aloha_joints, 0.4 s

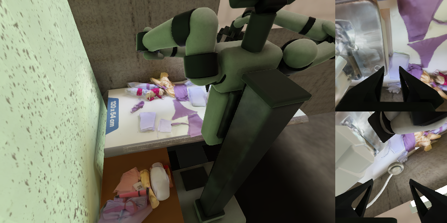R joints 45 106 99 -142 26 -1 -88, 355 -169 352, 28 3 -96, 63 75 21, 89. L joints -63 24 -86 -111 -37 -13 -70, 278 -82 148, -1 -6 -100, 12 99 -6, 36. Camera -414 352 741, 69 -18 -70, -25 -97 0
[-1.103, 0.412, -1.497, -1.932, -0.645, -0.226, -1.224, 0.40, 0.781, 1.851, 1.732, -2.476, 0.460, -0.020, -1.530, 0.99]

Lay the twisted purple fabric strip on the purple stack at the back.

[-1.115, 0.677, -1.634, -2.166, -0.657, 0.111, -1.201, 0.40, 0.781, 1.851, 1.732, -2.476, 0.460, -0.020, -1.530, 0.99]
